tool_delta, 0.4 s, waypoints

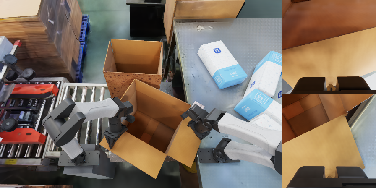R 313 872 220, -1 99 13, 81 -7 58, 0. L -148 854 164, 0 87 -49, 81 -29 -52, 0. Camera 1212, 0 88 48, 100 0 0

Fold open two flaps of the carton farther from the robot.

R499508484497492502500 L494506475501500495500
